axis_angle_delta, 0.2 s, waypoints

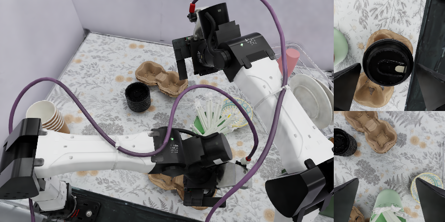R 422 1 262, 62 38 -69, 52 -85 0, 92. L 139 -81 121, 4 -52 -85, -99 -10 1, 91. Camera -31 -23 750, 51 13 -85, 24 -97 0

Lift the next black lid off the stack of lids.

right position: 0.0 0.0 0.0; rotation: -0.57 0.66 -0.49 0.1; gripper: 9.2
left position: 0.0 0.2 2.1; rotation: -0.41 0.91 -0.13 0.2; gripper: 9.2
